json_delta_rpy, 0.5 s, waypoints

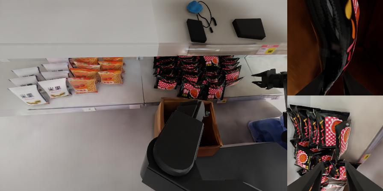R 556 -201 185, 51 15 -85, -81 -26 -53, 39. L 373 305 159, 10 5 -99, -99 11 -10, 26. Camera 245 573 820, 35 -13 -93, -10 -99 10

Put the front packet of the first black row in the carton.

{"right": {"position": {"x": 0.1, "y": 0.2, "z": 0.1}, "rotation": {"roll": 0.1, "pitch": 0.0, "yaw": 0.0}, "grip": 0.40}, "left": {"position": {"x": 2.1, "y": 4.0, "z": -145.9}, "rotation": {"roll": 1.4, "pitch": 1.1, "yaw": 0.3}, "grip": 0.22}}
